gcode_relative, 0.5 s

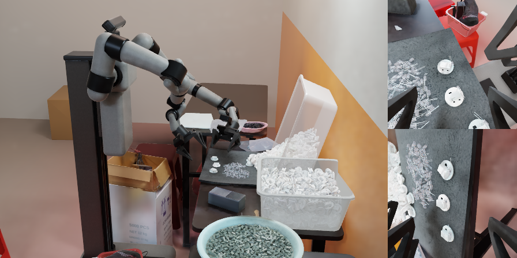R 321 16 75, 68 -19 -71, -72 0 -69, 79. L 418 44 91, -39 -75 -53, -90 43 5, 79. Camera 471 -1757 830, -9 94 -34, 100 9 0

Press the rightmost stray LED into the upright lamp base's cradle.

T1 G91 G1 X0.0 Y0.0 Z0.0 A0.0 B0.0 C0.0 S80.1
T2 G91 G1 X0.0 Y-0.1 Z-0.1 A0.0 B0.0 C0.0 S80.1
